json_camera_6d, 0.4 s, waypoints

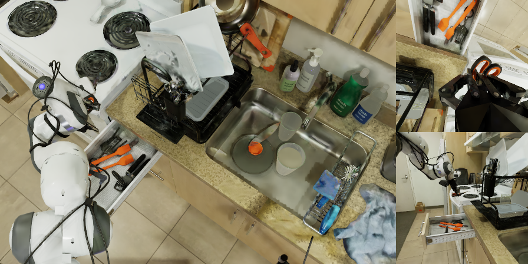R -407 -99 1335, 11 9 99, -96 -26 13, 13. Camera 1273, -1 -44 -90
{"arm": {"position": [-0.407, -0.099, 1.335], "rotation": [-0.267, 0.962, -0.062, -0.957, -0.257, 0.133], "gripper": 0.013}}

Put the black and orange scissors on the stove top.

{"arm": {"position": [-0.407, -0.174, 1.405], "rotation": [-0.251, 0.968, -0.017, -0.959, -0.246, 0.137], "gripper": 0.000}}
